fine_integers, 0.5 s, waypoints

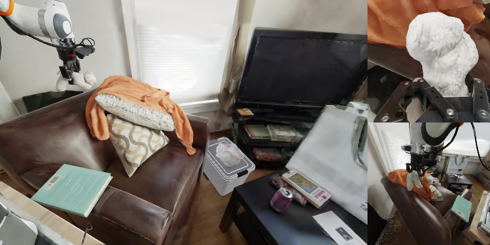R 563 431 493, 4 15 -99, -88 -46 -11, 64. Camera 36 -416 752, 80 30 -52, 38 -92 5
56298,43134,49304,-25603,15490,608,6426

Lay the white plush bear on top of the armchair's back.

43460,49775,47805,-29416,6897,540,2445
